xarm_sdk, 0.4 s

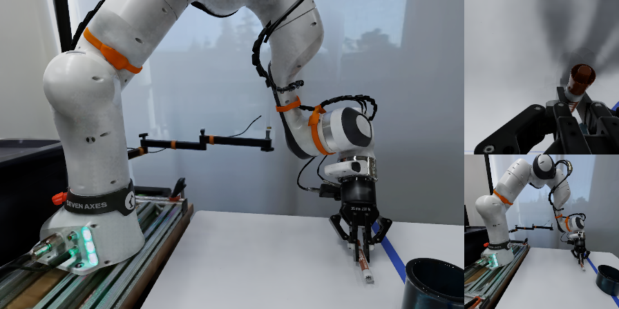R 529 103 21, 0 -58 -81, 100 0 0, 17. Camera 350 -485 418, -17 95 -28, 99 17 -1
arm.set_servo_cartesian([529.5, 103.4, 20.7, -179.9, 35.5, 90.1])
arm.set_gripper_position(166)

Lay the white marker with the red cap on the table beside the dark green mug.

arm.set_servo_cartesian([528.7, 104.1, 19.3, -179.8, 35.7, 90.4])
arm.set_gripper_position(36)
